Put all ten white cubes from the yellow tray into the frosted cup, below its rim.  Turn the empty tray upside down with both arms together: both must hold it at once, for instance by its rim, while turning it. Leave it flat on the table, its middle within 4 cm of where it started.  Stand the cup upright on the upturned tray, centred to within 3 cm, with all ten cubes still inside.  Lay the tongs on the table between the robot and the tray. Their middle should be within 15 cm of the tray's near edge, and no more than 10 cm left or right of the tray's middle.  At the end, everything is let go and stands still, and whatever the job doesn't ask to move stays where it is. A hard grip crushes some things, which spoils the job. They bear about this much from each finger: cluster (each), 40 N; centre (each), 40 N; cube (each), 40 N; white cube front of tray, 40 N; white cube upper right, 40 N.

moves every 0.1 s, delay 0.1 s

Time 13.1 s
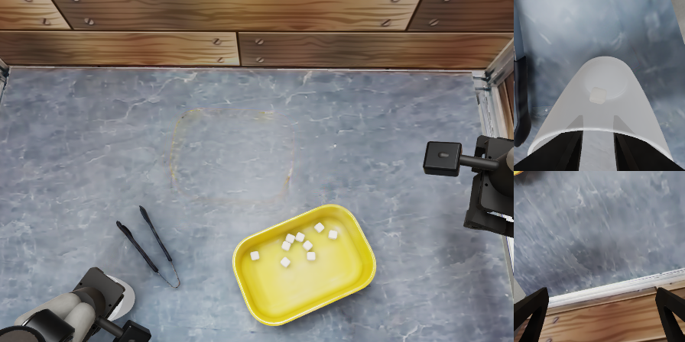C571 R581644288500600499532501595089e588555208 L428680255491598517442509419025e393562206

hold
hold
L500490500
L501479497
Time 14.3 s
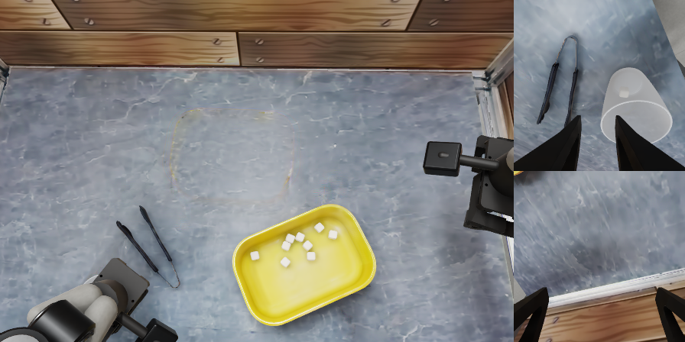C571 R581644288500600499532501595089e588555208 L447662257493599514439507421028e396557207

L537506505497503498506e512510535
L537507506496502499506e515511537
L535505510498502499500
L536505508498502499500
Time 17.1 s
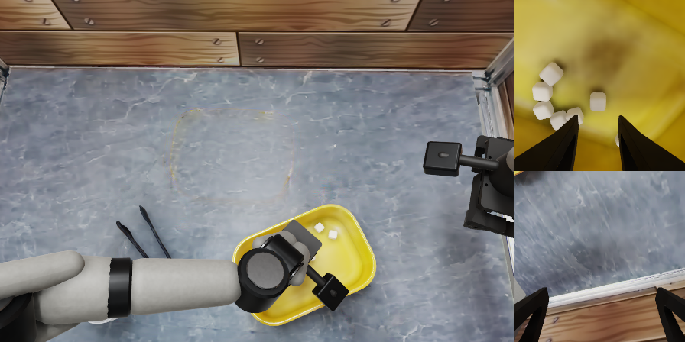C571 R581644288500600499532501595089e588555208 L510684270500600501432500426033e434593246

L502503498
hold
hold
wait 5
L500505500500502500500
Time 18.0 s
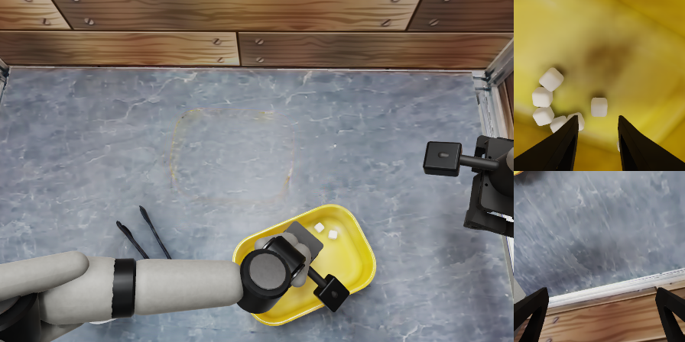C571 R581644288500600499532501595089e588555208 L510684269500600500432501427033e434594246

L500509500500504500500
L499511499
L500511499
L501511499
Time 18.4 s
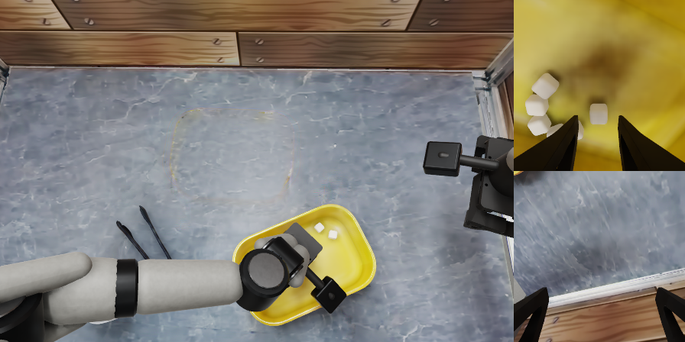C571 R581644288500600499532501595089e588555208 L510688269500600501429501429033e435595246

L501511499
L501507499
L500503500
L500500500500500500495
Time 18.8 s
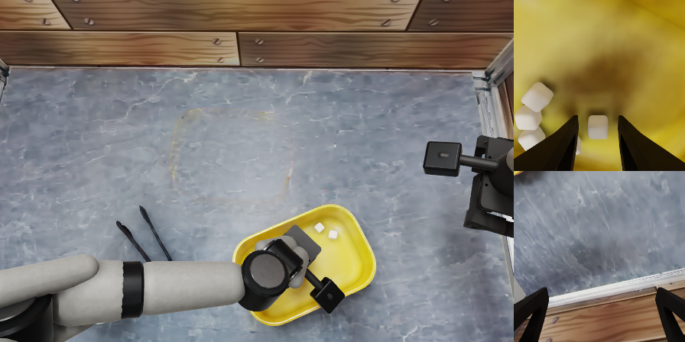C571 R581644288500600499532501595089e588555208 L510691269500600500429500429033e436597246

L500500500500500500495
L500500500500500500490
L500500500500500500491
L500500500500500500494
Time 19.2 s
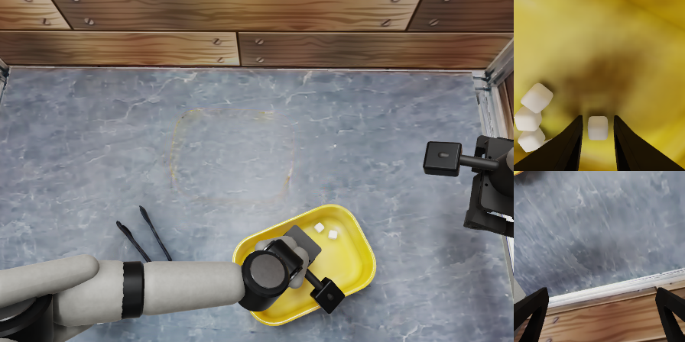C571 R581644288500600499532501595089e588555208 L510692269500600500429500429023e436597246

hold
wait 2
L500500500500499500495
L500500500500499500495
L501500500500500500491
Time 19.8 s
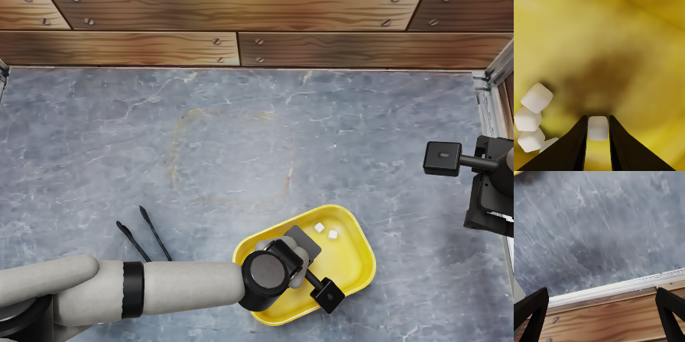C571 R581644288500600499532501595089e588555208 L510692269500600500429500429015e436597246

L500499500500500500492
L500500501500500500495
hold
hold
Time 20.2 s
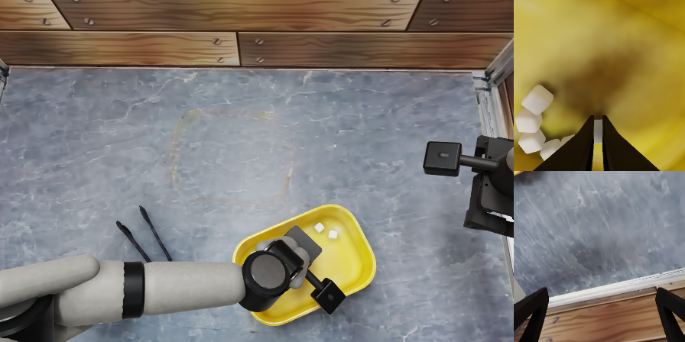C571 R581644288500600499532501595089e588555208 L510692269500600500429500429012e436598246

hold
L500499500500500500495
L500499500500500500495
L500500500500500500495
L500487500500500500505
L500475500
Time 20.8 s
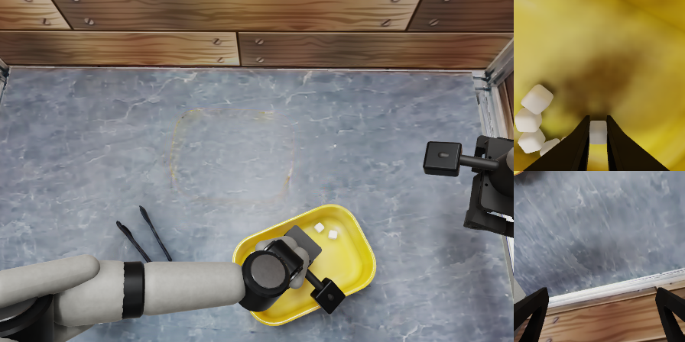C571 R581644288500600499532501595089e588555208 L511691269501600500429501430014e435596246

L499458500
L496450503
L497449505
L497454503
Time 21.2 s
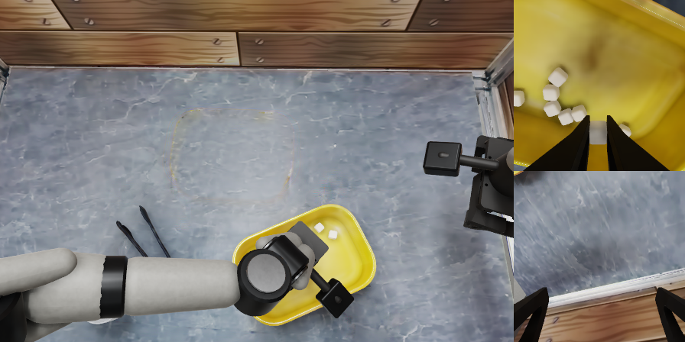C571 R581644288500600499532501595089e588555208 L511673269501600501428501430014e433588247

L496475501
L497492501
L497501499
L497501499
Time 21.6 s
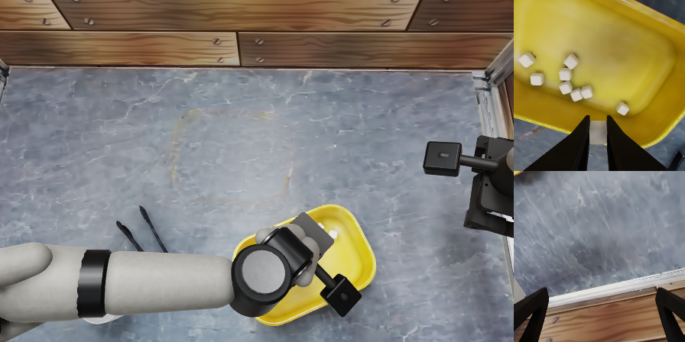C571 R581644288500600499532501595089e588555208 L511666269501600501428502431014e431582247

L497501499
L497501499
L497501499
hold
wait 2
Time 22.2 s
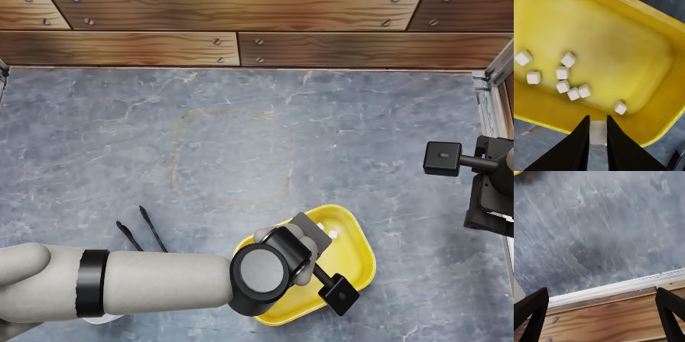C571 R581644288500600499532501595089e588555208 L510666269501600501428501430014e430582247

hold
L496501500e497499499
L483503502499500501500e490496495
L465505505499501503500e479492490
L447506506499501504500e470486484
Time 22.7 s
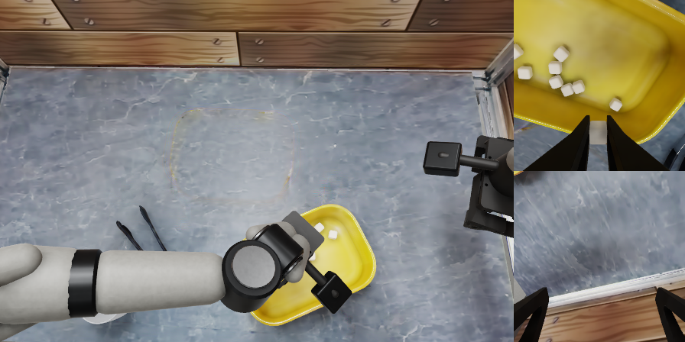C571 R581644288500600499532501595089e588555208 L504668270499600499429498430014e426580244

L432505504499501506500e463481477
L421503501499501506500e459477470
L416500496499501506500e459473464
L415496490498500505500e461471458
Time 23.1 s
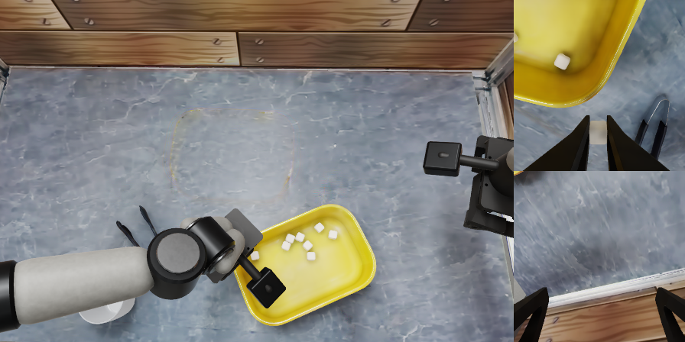C571 R581644288500600499532501595089e588555208 L479670270492600496428491431014e413574237

L418492484498499504500e465470454
L424489478497499503500e471471451
L433487473497499502500e477473452
L445486474498499501500e483476455
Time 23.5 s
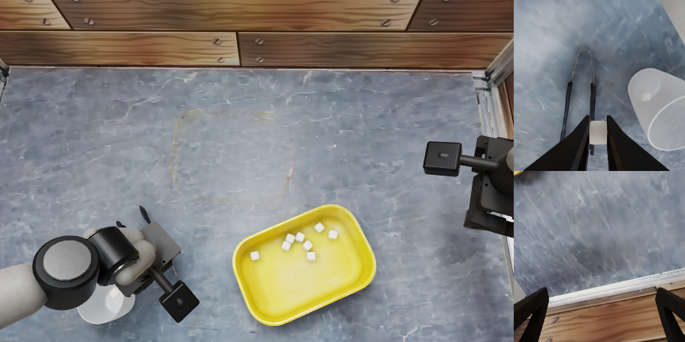C571 R581644288500600499532501595089e588555208 L444667262486598489429482431014e399563218

L457488476498499501500e489480461
L469490481e494485470
L483493488500500499500e497490481
L495496496e499496492
